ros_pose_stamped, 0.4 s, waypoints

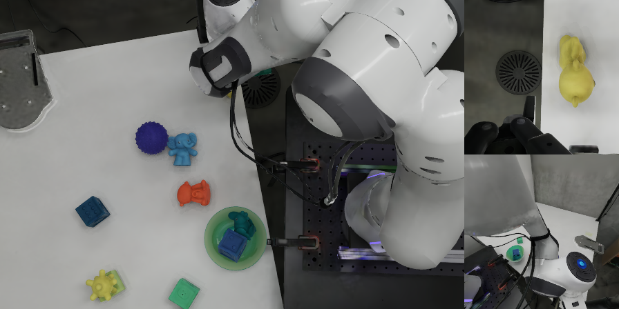R 341 -352 136, -2 0 -100, 98 19 -2, 71. Camera 327 100 1234, 0 -20 -98, -100 -2 0
pose: {position: {x: 0.3411, y: -0.3522, z: 0.1364}, orientation: {x: -0.635, y: -0.772, z: 0.006, w: 0.009}}
gripper: {position: 0.0707}

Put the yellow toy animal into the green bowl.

pose: {position: {x: 0.3469, y: -0.3628, z: 0.1118}, orientation: {x: -0.656, y: -0.755, z: -0.001, w: 0.002}}
gripper: {position: 0.0713}
